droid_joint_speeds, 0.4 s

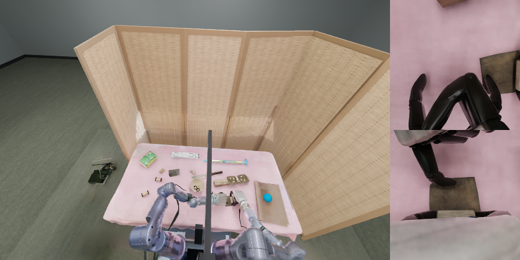R joints -1 -96 45 -91 -70 17 -49, 350 -246 14, -6 52 -85, 99 14 1, 49, tips -11 90 121, -24 131 139, -28 80 91, -40 81 72, -56 80 65. L joints -89 -112 -12 -67 56 25 70, 341 -139 17, 1 10 -99, 2 -99 -10, 97, tips 38 69 132, 49 154 131, 42 81 77, 52 80 59, 66 80 48. Camera -103 27 1233, 69 4 -72, 8 -100 2

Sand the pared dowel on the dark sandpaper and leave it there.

[0.06, -0.01, -0.18, -0.13, 0.28, 0.24, -0.26, 0.71, 0.000, 0.000, 0.000, 0.000, 0.000, 0.000, 0.000, 0.000, 0.000, 0.000, 0.000, 0.000, 0.000, 0.000, 0.000, -0.06, 0.01, 0.08, 0.00, 0.00, 0.06, -0.10, 0.00, 0.000, 0.000, 0.000, 0.000, 0.000, 0.000, 0.000, 0.000, 0.000, 0.000, 0.000, 0.000, 0.000, 0.000, 0.000]
